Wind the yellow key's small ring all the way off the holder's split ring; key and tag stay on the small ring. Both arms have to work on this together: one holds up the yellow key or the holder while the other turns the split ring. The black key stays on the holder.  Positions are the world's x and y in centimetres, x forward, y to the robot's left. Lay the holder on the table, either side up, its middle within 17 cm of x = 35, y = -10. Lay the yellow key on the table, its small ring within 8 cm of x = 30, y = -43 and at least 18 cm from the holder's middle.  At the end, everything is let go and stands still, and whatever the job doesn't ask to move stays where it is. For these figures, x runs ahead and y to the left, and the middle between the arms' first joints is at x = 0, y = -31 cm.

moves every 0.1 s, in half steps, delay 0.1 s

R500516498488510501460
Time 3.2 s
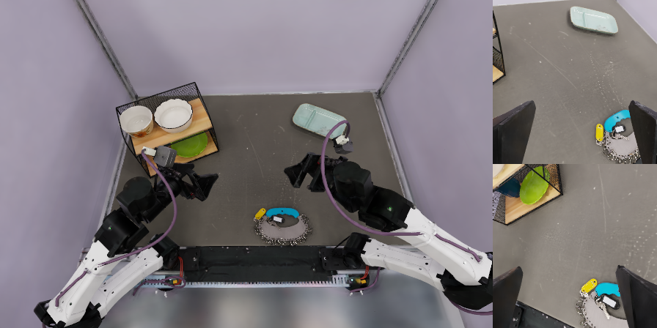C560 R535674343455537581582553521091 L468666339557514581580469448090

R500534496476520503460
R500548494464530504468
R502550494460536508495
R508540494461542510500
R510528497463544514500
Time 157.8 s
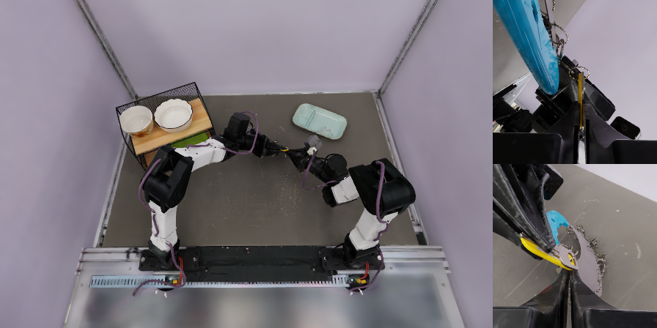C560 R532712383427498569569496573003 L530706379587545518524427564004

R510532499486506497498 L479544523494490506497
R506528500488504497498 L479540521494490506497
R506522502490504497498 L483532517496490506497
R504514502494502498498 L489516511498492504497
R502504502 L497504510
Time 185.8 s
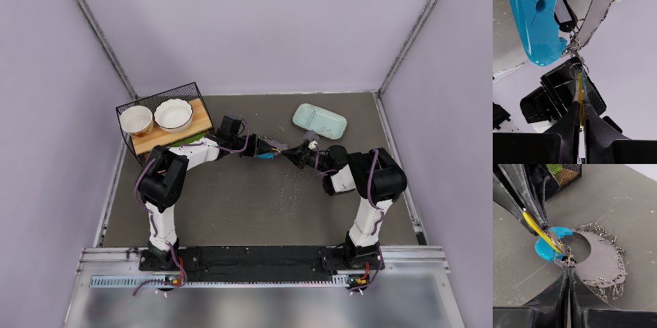C560 R529717384413500550550501587002 L521711382582555519513451586004

L494508500
L496508500
L496508500
L496508500
L496508500
L496508500
L498506498
L500506498
L500504498
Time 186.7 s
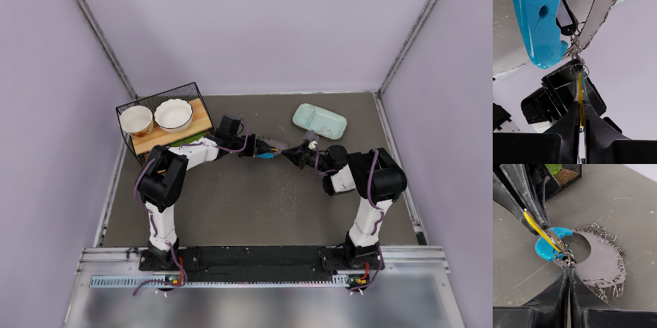C560 R529717384413500550550501587002 L521712383582555519513451586004

L500504498
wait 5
L500504500
L498506500
L498506502
L496508502
L496510502
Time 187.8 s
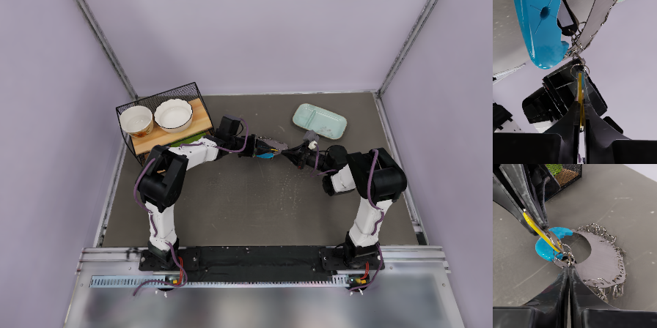C560 R529716384413500550550501587002 L520712382582554518513451586004

L496510502
L498510502
L498508502
L498508502
L498508502
L498508502
L498508502
L500506502
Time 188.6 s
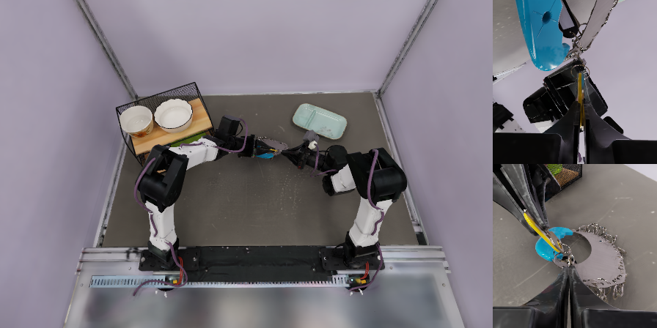C560 R529717384413500550550501587002 L520712382582554518513451586004

L500504502
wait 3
L500502502
L500504502
L498504502
L498506502
L498506502
L498506500
L498506500
L498506500
L498504500
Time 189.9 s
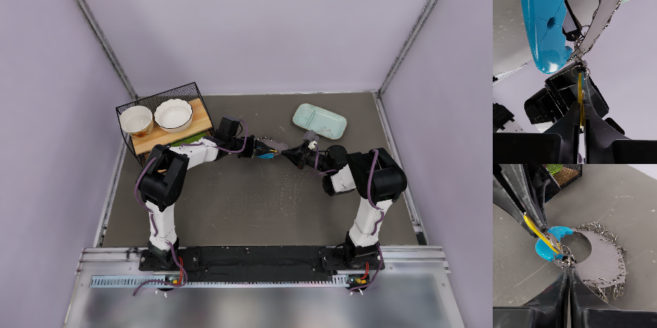C560 R529717384413501550550502587002 L520713382582554518514451586004

L498504502
L500504502
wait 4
L498504500
L498506500
L498506500
L498508500
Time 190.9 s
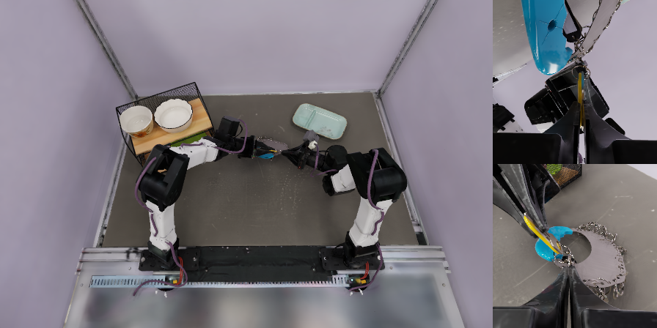C560 R529717384413501550550502587002 L520714382582554518513451586004

L498508500
L498510500
L498510498
L498508498
L498508498
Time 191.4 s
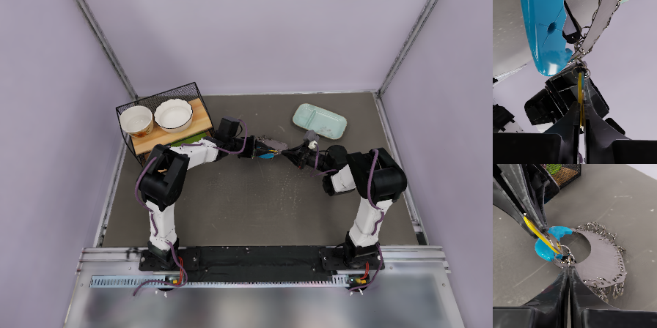C560 R529717384414501550550502586002 L520714383582553519513450586004

L498508498
L498508498
L498508498
L498508498
L498508498
L498506498
L498506498
L500506498
L500504500
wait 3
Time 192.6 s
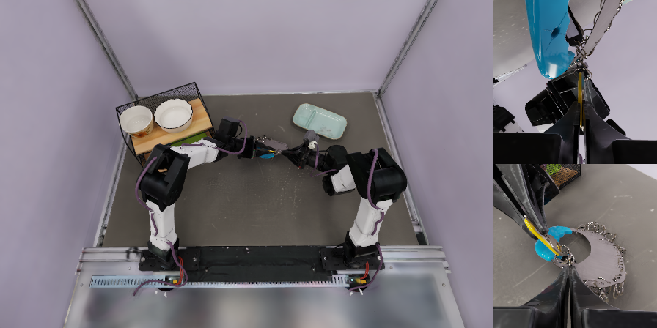C560 R529717384414501550550502586002 L520715383582554518513451586004

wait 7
L500494500
L502492498
L502490498
L502486498
L502484496
L502482496
L502480494
L502480492
L502480492
L501478490
L501478490
L501478490
L501478490
L501478490
L500480492
L500480494
R502502504 L500486496
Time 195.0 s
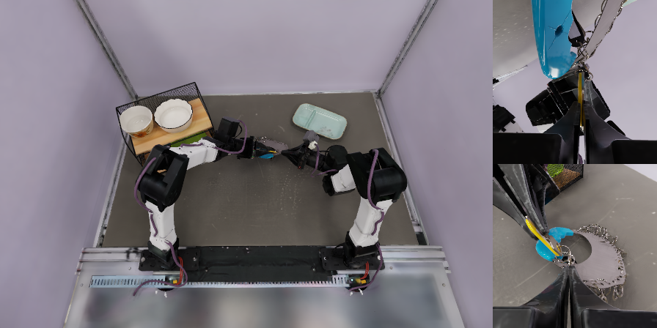C560 R529716384413500549549501587002 L519714382581555518513451586004

R502506504 L500490498
R502506504 L500490498
R502506504 L500490498
R502506504 L502490496
R502506504 L502490496
R502506504 L502490498
R502506504 L500490500
R502506504 L500490500
R504502504 L502490500
R504500504 L502492498
R504496504 L502492498
R504494502 L502492500
R504492502 L500492500
R504494502 L502494500
R504496502
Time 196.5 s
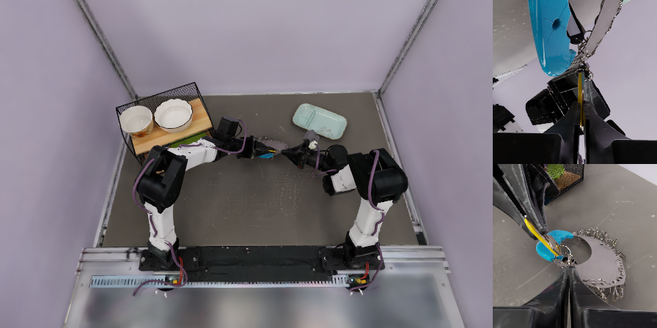C560 R529715384413499549549500587002 L519713382581555519513451586004

R504498502
R504500504
R504500504
R504500504
R504500504
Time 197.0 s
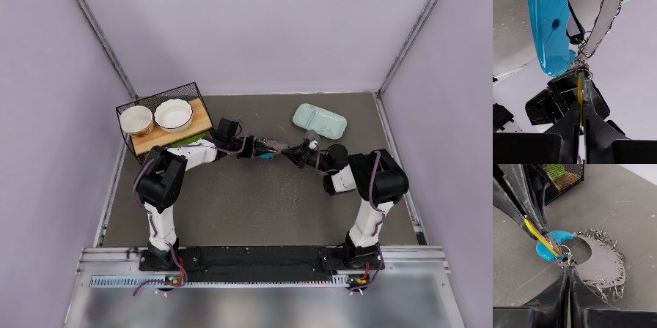C560 R529715384413500549549501587002 L519713382581555519513451586004

R504500504
R504500504
R504500504
R504500504
R504500504
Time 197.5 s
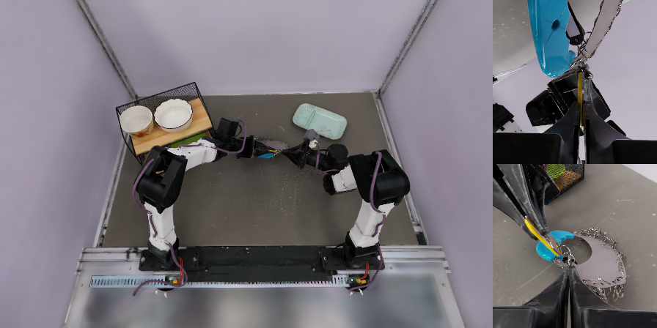C560 R529715384413500549549502587002 L519713382582555519513451586004

R504500504
R504500504
R504500502
R502502502
R502502502
hold
R502500502 L500504498
R504498502 L500504500
R504496502 L500506500
R504494500 L498508498
R502494500 L500508498
R502496500 L500508498
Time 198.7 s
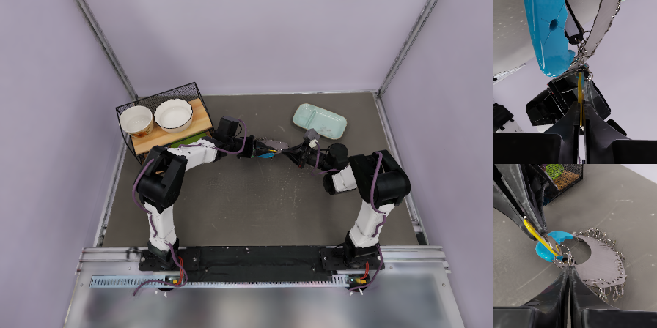C560 R529714384413501550550502587002 L519712382582554519513450586004

R502496500 L500508498
L498510500
L498510500
L498510500
L498510498
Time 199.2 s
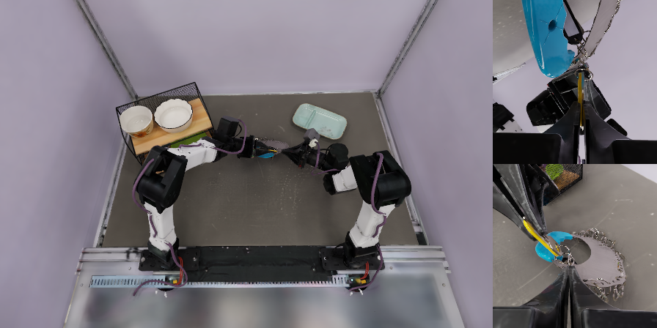C560 R529714384413501550550502587002 L519712382582553519513450586004

L498508500
L498508500
L500508498
L500508498
L500508498
L498508500
R502496500 L498510500
R502494500 L498512500
R502494500 L498516500
R500492500 L498518498
R500494500 L498518498
R500494500 L498518498
R500494500 L498518498
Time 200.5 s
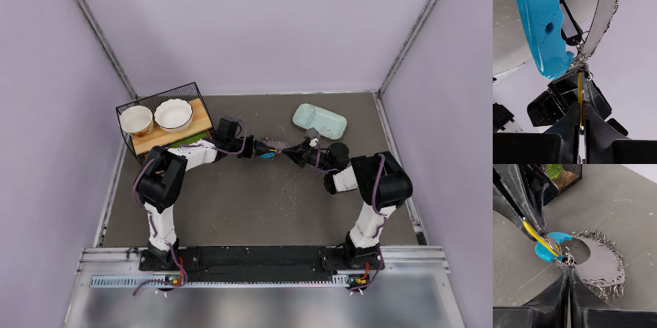C560 R529714384413501550550503586002 L520712382583552520512449585004

R500494500 L498518498
R498494500 L498518498
R498494500 L498516498
R500494500 L496518498
R500494500 L496518498
R498494500 L496518498
R498494500 L498518498
R498494500 L498518496496500504497
R498496500 L498518496
R498494500 L496522498496500504497
R498492500 L496524498496500504497
R500490498 L496526498496500504497
R498488498 L496528496496500504497
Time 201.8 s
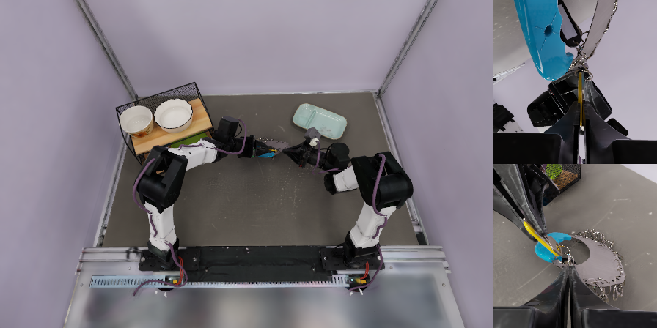C560 R530713384414502550550503586002 L520712382583552520512448585004

R498488498 L496528496496500504497
R498490498 L496528494494500506497
R496490500 L496528496494500506497
R496490500 L496528494494500506497
R496490500 L494526496494500506497
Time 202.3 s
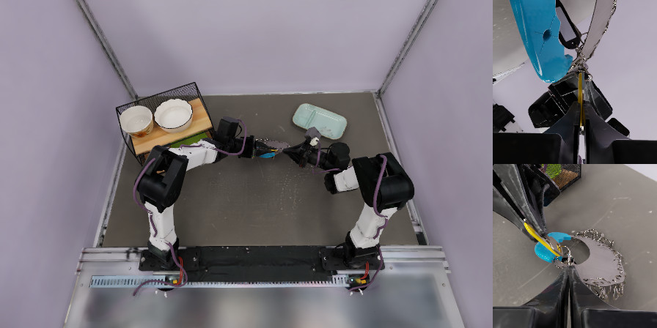C560 R530713384414502551551503586002 L520712382584551520512447584004

R496490500 L494526494494500506497
R496490500 L494526494492500506497
R496490500 L496526494494500506497
R496490500 L496526494492500506497
R498490500 L494526494492500506497
R498490500 L494526494492500506497
R498492500 L494526494492500506497
R498492500 L494528494492500508497
R498492500 L494528494492500508497
R498492500 L494528494492500508497
R498494500 L494528494492500508497
R498494500 L492528494492500508497
R500494502 L490528491492500508497
R500494504 L489528489492500508497
R500496504 L487528489492500508497
R500496504 L487528487492500508497
R500496504 L489528487492500508497
R500496504 L489528487492500508497
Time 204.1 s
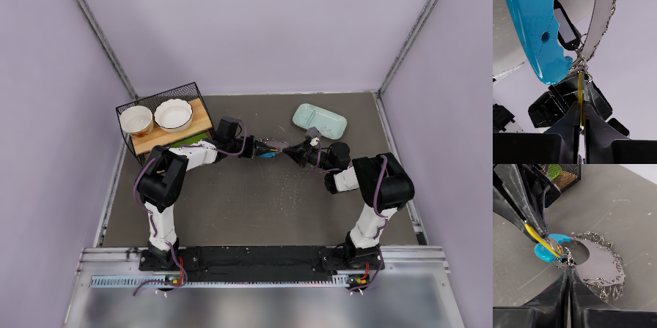C560 R530713384414501551551503586002 L520712382584550521512446584004

R500496504 L489528489492500508497
R500496504 L489528489490500507497
R500496504 L489530487490500507497
L489530487489500509497
L489532487489500509497
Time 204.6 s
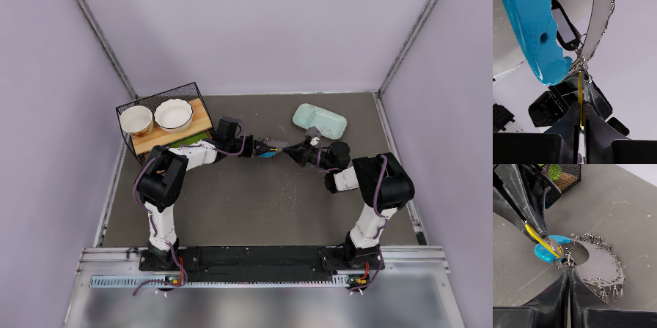C560 R530712384414501550550502586002 L520711383584549521511446583004

L489532485487500509497
L489534485487500509497
L489534485489500509497
L489534485489498511497
L489534485487498511497
L489534485487500511497
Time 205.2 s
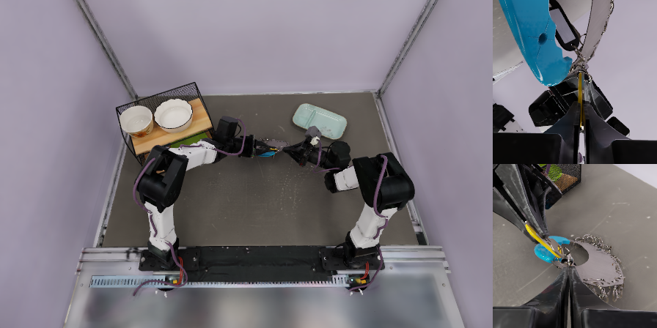C560 R530712384413501550550502587002 L520711383585549521511445583004

L487534485487498511497
L485534483487498511497
L483534479487500511497
L479534477487498511497
L477532473487498511497
L477532473487500511497
R504504504 L477530477487500511497
R506502506500506500499 L479530479487500511497
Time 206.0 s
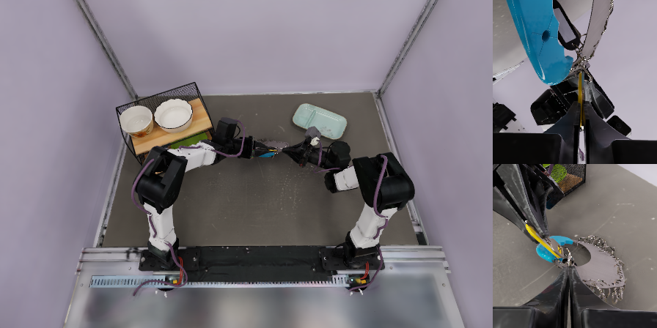C560 R529712383412501548548502588002 L519711382585549521511445583004

R506504508500506500499 L479532479487498511497
R506504508500506500499 L479532481487498511497
R506504508498508500499 L481532481485500511497
R507504510498508500499 L481532483485500511497
R507506510498508500499 L481532483485500511497
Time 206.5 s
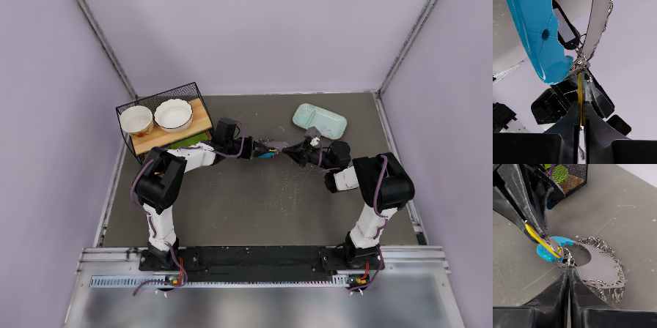C560 R529711383412500547547501588002 L519711381585548522511444582004

R507506510498508500499 L481532483485498511497
R507506510498508500499 L481532483485498513497
R507506510498508500499 L481532483485500513497
R507506510498508500499 L481532483485500511497
R507506510498508500499 L481532483485500511497
R506506508498508500499 L481532483485500511497
R508506508498508500499 L481532483485498513497
R507506510498508500499 L481532483485500513497
R507506512498508500499 L479534481485500513497
R509506515498508500499 L477534479485498513497
R511506517498508500499 L475532477485498511497
R513506519498508500499 L471532474485500513497
R515506521498508500499 L471530474485500511497
R517508523496510500499 L473530475485500513497
R519512523496512500499 L473534473483500513497
R519512521496514500499 L475534475483500513497
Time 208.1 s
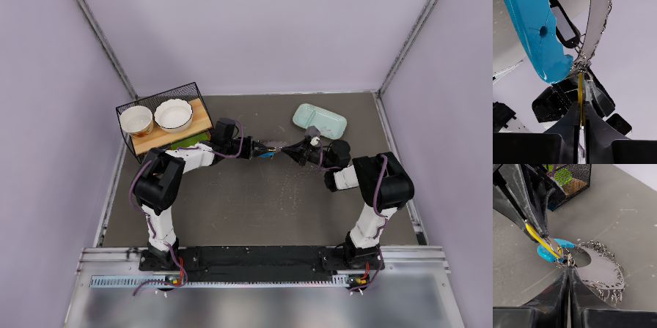C560 R528710383411499545545500590002 L518710381585547522510443582004

R521514521494514500499 L477538475483500513497
R521516523494516500499 L477538475483500513497
R521516523494516500499 L477538475483500513497
R521516523494516500499 L477536477483500513497
R521516523494516500499 L477536477483500513497
R521516523494516500499 L477536477483500513497
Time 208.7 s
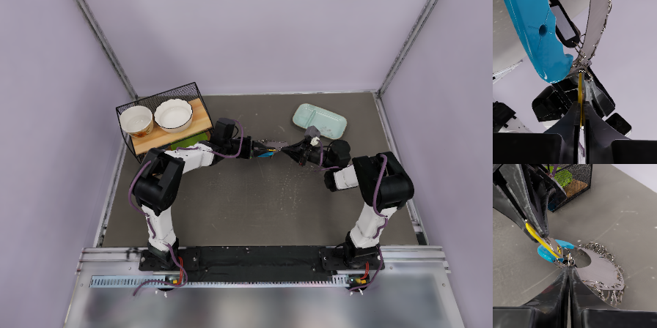C560 R528710383410499544544499590002 L518709381585547523510443582004

R521514523494516500499 L477538475483500513497
R521516521492516500499 L477538475483500513497
R521516521492516500499 L477538475483500513497
R521516521492516500499 L477536477483500513497
R521516521492516500499 L477540477483500513497
R521516521492516500499 L477544477483500513497
R521516521492516500499 L477548475483500513497
R521516521492516500499 L477550477483500513497
R521516521492516500499 L479554477483500513497
R521516521492516500499 L479558477483500513497
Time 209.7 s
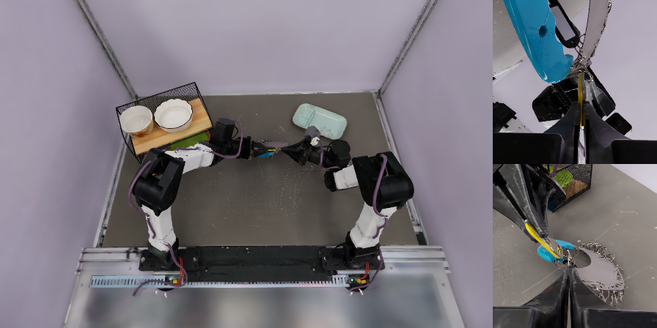C560 R528710383410499544544499590002 L518709381585547523510443581004

R521516521492516500499 L477558477481500513497
R521516521492516500499 L479556477481500515497
R521516521492516500499 L479556477479500515497
R521516521492516500499 L479556477479500515497
R521516521492516500499 L477558475479500515497
R521516521492516500499 L477558477479500515497
R521516521492516500499 L479558477479500515497
R521516521492516500499 L479556477479500515497
R521516521492516500499 L479556477479500515497
R521516523492516500499 L479558477479500515497
R521516521492516500499 L477558477479500515497
R521516521492516500499 L479558477479500515497
R519516519492514500499 L479558479479500515497
R517516515492516500499 L481558479479500515497
R515516513492516500499 L483560481479500515497
R514516509492516500499 L483564481479500515497
R512516507492516500499 L485564481479500515497
R512516505492516500499 L485566483479500515497
R512516505492516500499 L485566483479500515497
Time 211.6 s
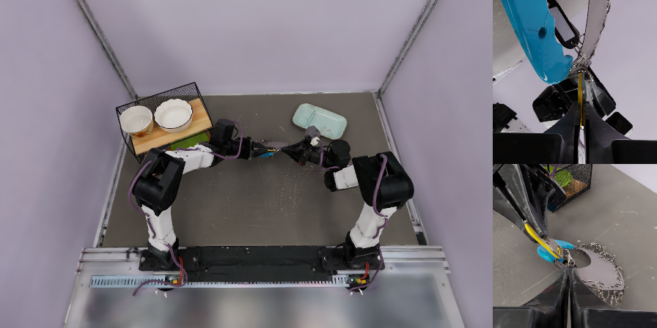C560 R528710383410499544544499590002 L518710381586546524509441580004

R512516505492514500499 L485566483479500517497
R512516505492514500499 L485564481477500517497
R512516505492514500499 L485564481477500517497
R512516505492514500499 L485564481477500517497
R512516505492514500499 L485564481477500517497
R512516505492514500499 L483564481477500517497
R512516503492514500499 L485564481477500517497
R512516503492514500499 L485564481477500517497
R510516503492514500499 L483564481477500517497
R510516503492514500499 L485564481477500517497
R512516503492514500499 L483564481477500517497
R510516501492514500499 L485564483477500517497
R508516498492514500499 L487564485477500517497
R506516496492514500499 L489564487477500517497
R504516492492512500499 L489564489477500517497
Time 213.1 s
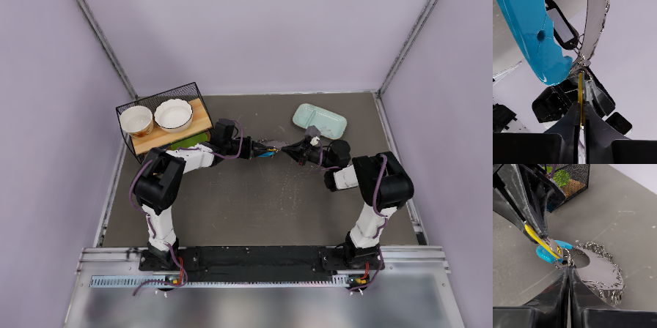C560 R529710384411499546546499589002 L518710382586546524509441580004

R503516490492512500499 L489564487477500517497
R503516488492510500499 L487564483477500517497
R501514488494508500499 L485562483477500517497
R501512486494506500499 L485560483479500517497
R501512488494506500499 L485560483479500517497
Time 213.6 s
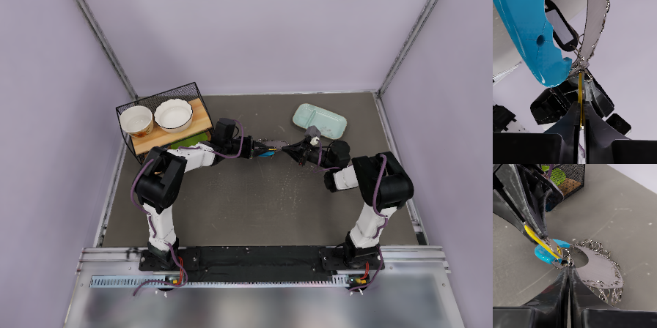C560 R529711384412499548548500588002 L519710382586546524509441581004

R501512488494506500499 L485560483479500515497
R501510488494506500499 L485558483479500515497
R502506492 L487554485481500515497
R502502494 L487550487483500515497
L487550489485498515497
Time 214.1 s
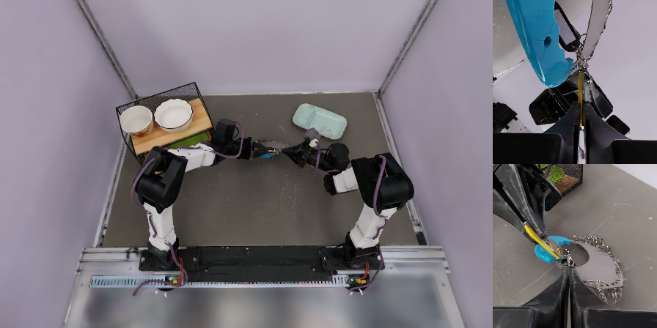C560 R529712383414500550550501586002 L519712381586547521511444582004

L484550491485498515497
L484550491485498515497
L486550491485498515497
L486552493485496515497
L488552497485496515497
L490554499485496515497
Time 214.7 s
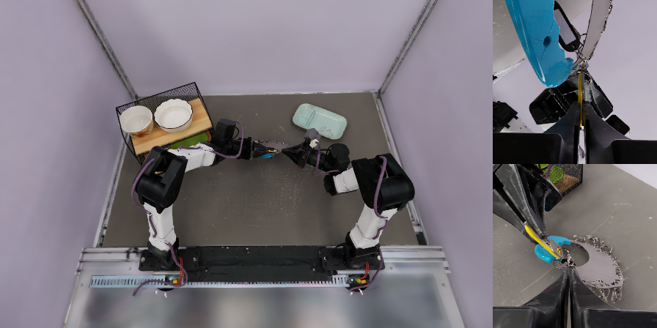C560 R529712383414500550550501586002 L519711381586547521511444582004

L492554502485496515497
L492554504485496515497
L492554504485496515497
R498498496 L490552501485496515497
R496498496 L490550497485496515497
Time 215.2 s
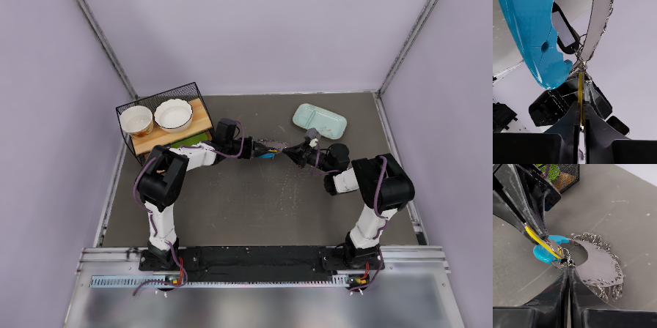C560 R529712383415501552552502585002 L519712382586547520511444582004

R496498494 L488550497485496515497
R496498494 L488550497487496515497
R496498494 L488550497487496515497
R496498496 L488550497487496515497
R496498496 L488550497485496515497
R496498496 L488550497487496515497
R496498496 L488550497487496515497
R496498496 L488550497487496515497
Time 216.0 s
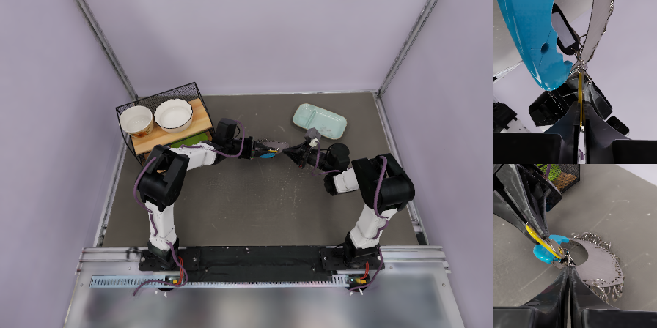C560 R530712383414501552552502586002 L519712382586547520511444582004

R496498498 L488550497487496515497
R496498498 L488548497487496515497
R496498500 L488548497487496515497
R498498500 L488548499487496515497
L488548499487496515497
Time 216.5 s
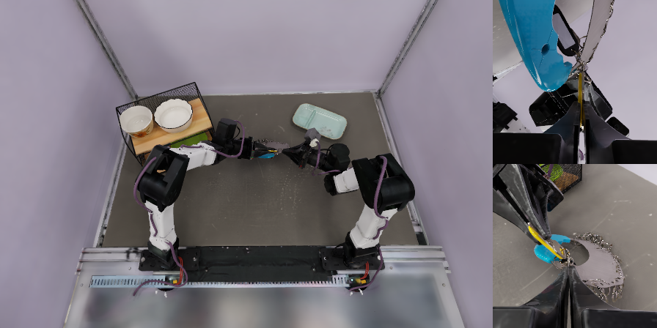C560 R529712383414501551551502586002 L519713382586547520511445583004

L488548499487496515497
L488548499489496515497
L488548499489496515497
L488548499489496515497
L488548499489496515497
L488548499489496515497
L488548499489496515497
L488548499489496515497
L488548499489496515497
L488548499489496515497
L488548499489496515497
L498532496489496515497
L508516494489496515497
L508504492489496515497
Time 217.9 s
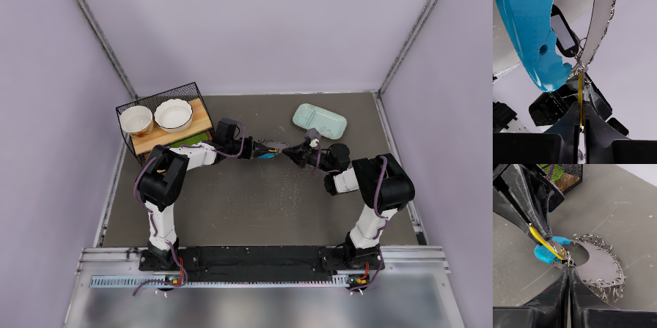C560 R529712383414500550550502586002 L519712382586548520511445583004

L502492496489494513497
R500504500 L500488494491494514497
R498506500 L500482494493494512497
R500508500 L500482494495496510497
R500508500 L500480496498496508497
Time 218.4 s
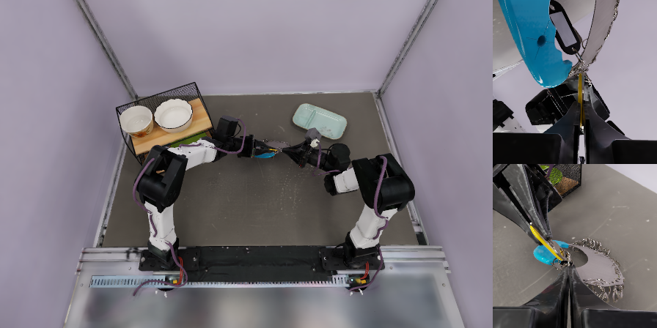C560 R529711383414499551551500586002 L520711382584551518512449585004

R500510500 L502482498500496508497
R500510500 L502482498500496506497
R500510500 L502482498500498506497
R502510500 L502482498
R502510500 L502482498
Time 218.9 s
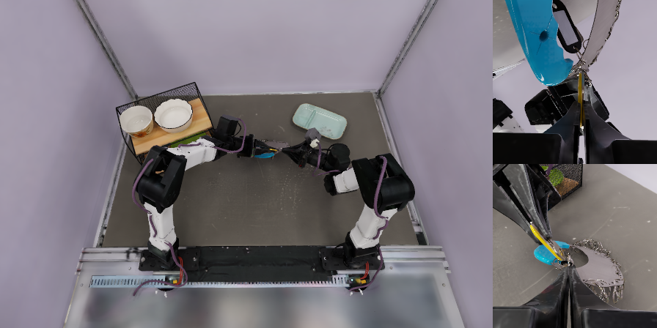C560 R529711383414499550550500586002 L519711382583553518513451586004

R502510500 L504482498
R502508500 L502482500
R502508500 L502484500
R502508500 L502484502
R502508500 L502486502506500498497
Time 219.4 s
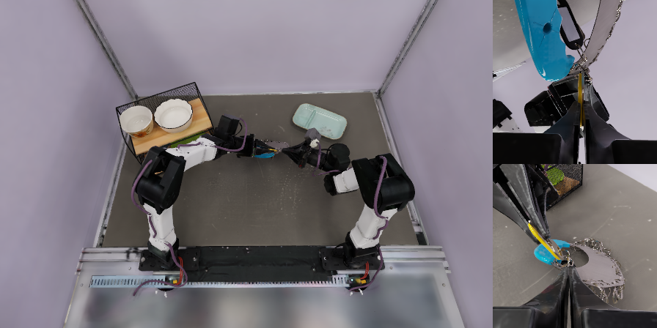C560 R529711383414499550550501586002 L519710381581556518513453587004

R502506500 L502488504506500496497
R500506500 L502488504506500496497
R500506500 L502490504506500496497
R502506500 L502490504506500496497
R502506500 L502492504
R502506500 L502492502
R502506500 L502494502
R500504498 L502494502
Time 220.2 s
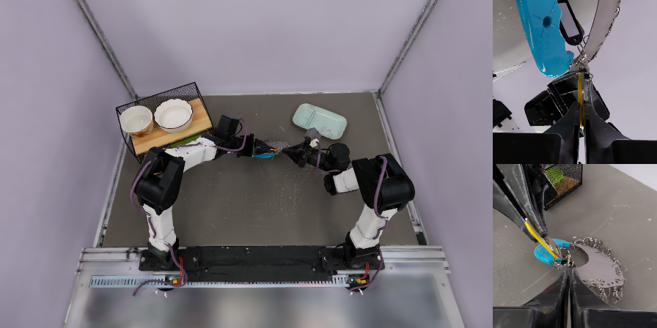C560 R529711383414499550550501586002 L519710381581556518513452587004

R500504498 L502496504
R500504498 L502496504
R500504498 L500498504
R500504496
R498504496
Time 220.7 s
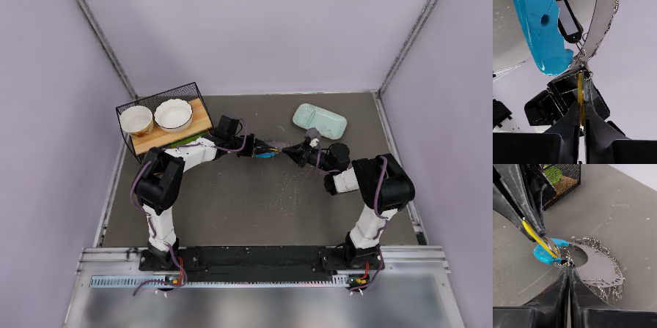C560 R529711383414500551551501586002 L520709381581555519513451586004

R498504496
R500504496
R498504496
R498504496
R498504496
R498504496
R498504496 L502498504
R498504496 L502498506
R500504498 L503498510
R500504496 L503498512
R500504498 L505498510
R500504498 L505498510
R498504498 L506498508
R500504498 L506498508
R500504498 L506498508
R498504496 L506498508
R496502496 L504504506
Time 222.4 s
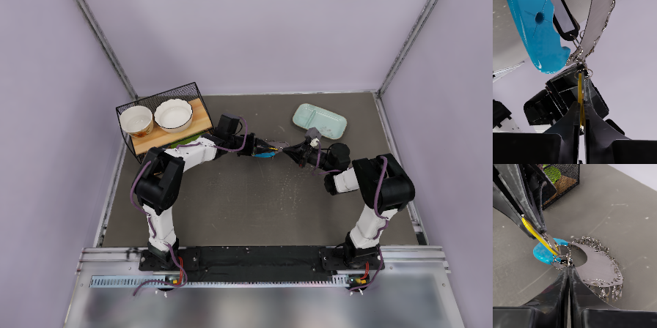C560 R530711384414500552552501586002 L520708382582554519513450586004

R496502496 L502510502
R496502496 L500514500
R496502496 L500510498
R496502496
R496502496
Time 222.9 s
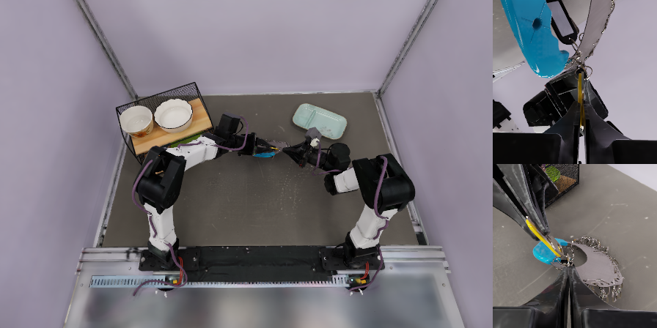C560 R530711384414500552552501586002 L520709382582555519513451586004

R496502496
R496502496
R498502498
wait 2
L498500500512510499497
L498500500524518499497
L498502500534526498497
L496502504540530498497
L494498506546534497497
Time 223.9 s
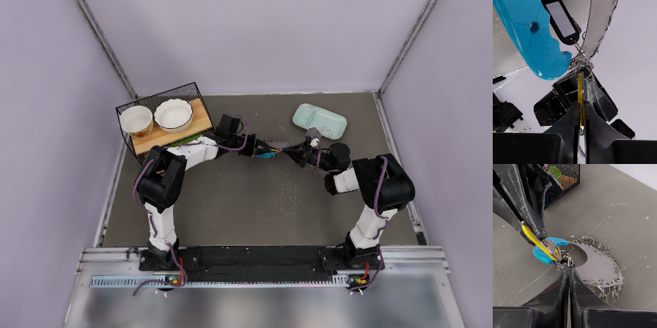C560 R530711383414500551551501586002 L521710381583554516520444581004

L494496506548534495497
L494496506550536495497
L494498506550536495497
L494498506550536495497
L492498506550536495497
